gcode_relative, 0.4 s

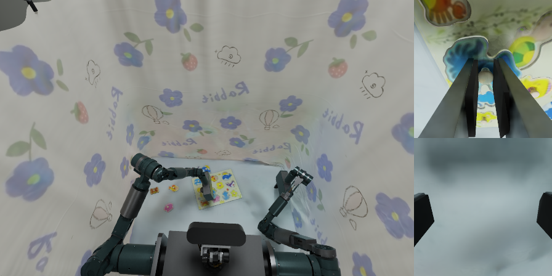R 422 -405 77, -4 5 -100, -100 0 4, 80. L 411 14 62, 1 -23 -97, 99 16 -3, 10. Camera -71 21 1251, 62 3 -79, 5 -100 0

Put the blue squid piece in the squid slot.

T2 G91 G1 X12.4 Y-90.2 Z-10.3 A-2.3 B0.4 C14.7 S0.0
